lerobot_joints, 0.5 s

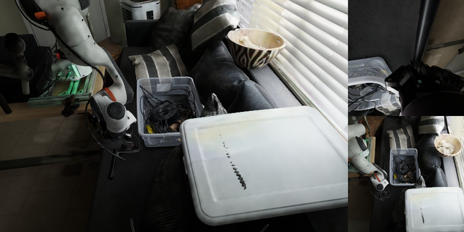R joints -74 57 9 -116 -12 146 -138, 193 -351 -206, -15 41 -90, -97 10 21, 25. Camera 366 -1152 624, 11 75 -66, 99 -15 0
{"j1.pos": -74.5, "j2.pos": 57.4, "j3.pos": 9.2, "j4.pos": -116.2, "j5.pos": -11.9, "j6.pos": 146.4, "j7.pos": -138.0, "grip.pos": 29}

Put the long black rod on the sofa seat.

{"j1.pos": -71.6, "j2.pos": 69.7, "j3.pos": 7.2, "j4.pos": -111.9, "j5.pos": -15.2, "j6.pos": 153.6, "j7.pos": -136.1, "grip.pos": 0}
